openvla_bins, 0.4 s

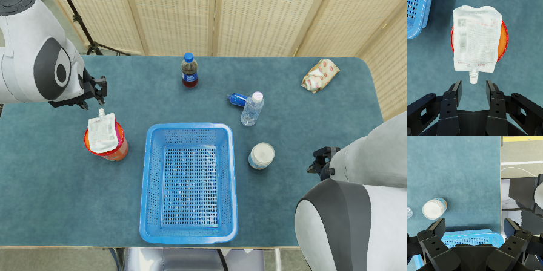R 232 119 527, -1 38 93, -6 92 -38, 85. L -315 -94 715, -2 37 93, -94 30 -14, 36. Camera 838, 1 -38 -93

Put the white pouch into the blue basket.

121 116 159 128 128 128 255 127 131 160 128 129 132 107
